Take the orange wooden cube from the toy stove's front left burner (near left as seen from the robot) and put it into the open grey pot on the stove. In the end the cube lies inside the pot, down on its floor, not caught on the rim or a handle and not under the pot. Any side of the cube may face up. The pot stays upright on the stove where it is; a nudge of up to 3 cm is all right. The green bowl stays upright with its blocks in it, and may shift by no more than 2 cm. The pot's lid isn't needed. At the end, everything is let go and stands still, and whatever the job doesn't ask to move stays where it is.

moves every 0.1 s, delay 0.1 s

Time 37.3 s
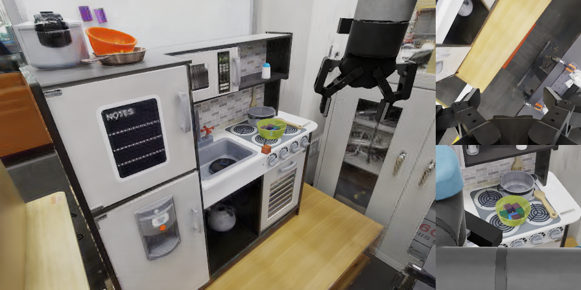C529 R559550356494600503594507468085

R478528568502541509500
R478530571502544510500
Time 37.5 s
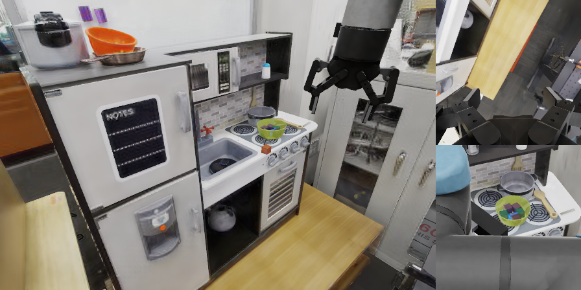C529 R556553363491599505588510453085

R478533573501545510500
R479535575501547511500
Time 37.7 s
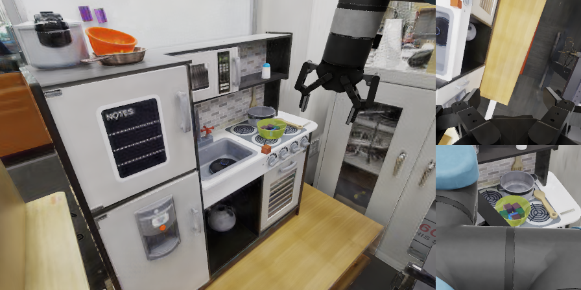C529 R554556372488599508577514438085

R480538576500548512500
R482540576500548514500
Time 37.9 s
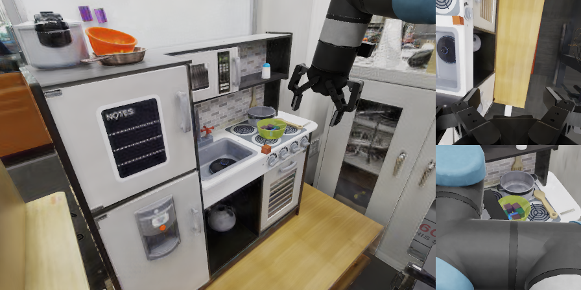C529 R551560381486598511563518424085

R483542575499549515500
R484543573498548516500
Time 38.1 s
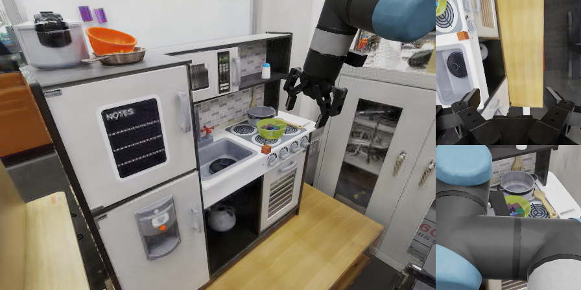C529 R549565390482597515545521413085

R486545570497548516500
R488546567497547517500
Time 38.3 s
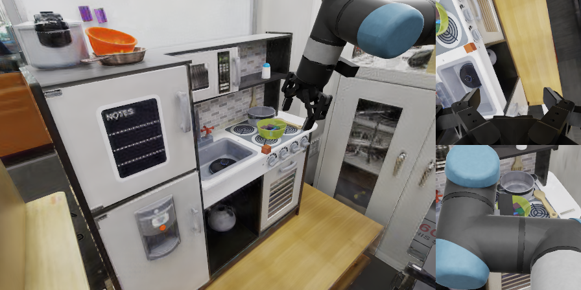C529 R547570399479596518525523406085

R489546565496546517500
R491546561496545518500
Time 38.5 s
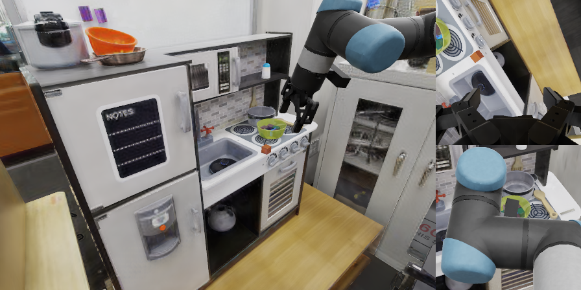C529 R545575407476595521505523403085

R492546557496543518500
R494545553495541518500
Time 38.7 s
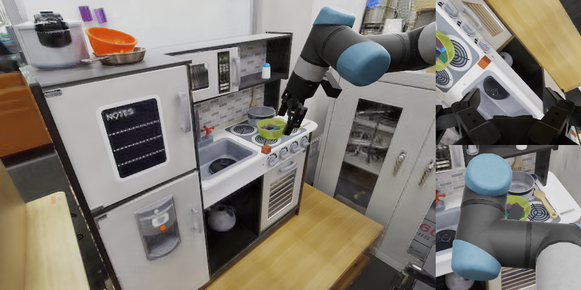C529 R544580415474593525485521403085

R495544548495539517500
R497542543495536516500
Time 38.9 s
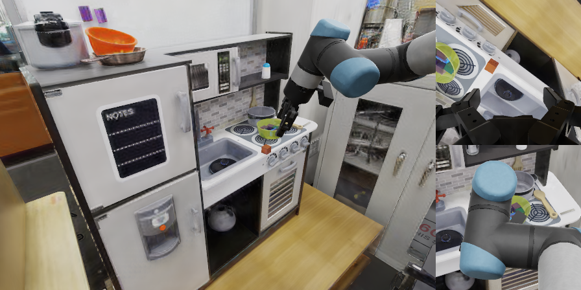C529 R543585421471592528467518407085

R498540539495533516500
R499537534495530515500
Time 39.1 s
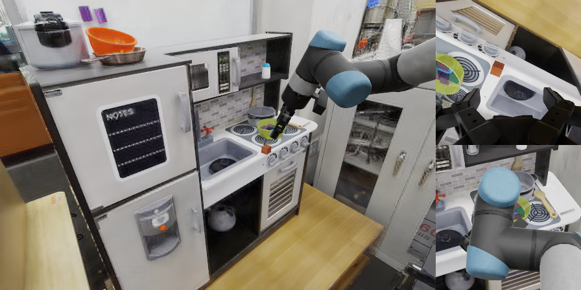C529 R543590426470590531453514413085

R499533530495526514500
R500530525496523512500
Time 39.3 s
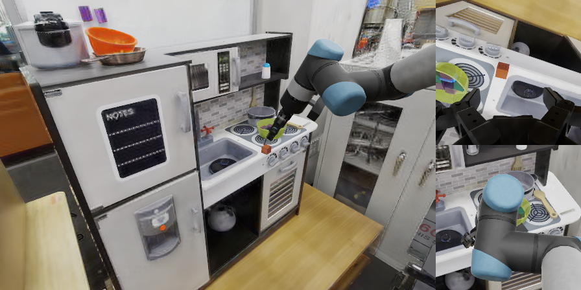C529 R543594430468589533442509419085

R500525520496519510500
R501521516497515508500
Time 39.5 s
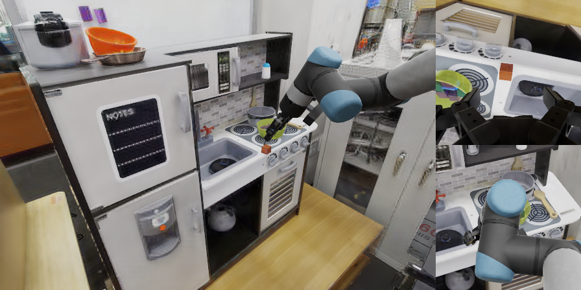C529 R542597433467588535434505425085

R501515511498511506500
R501511507498507504500
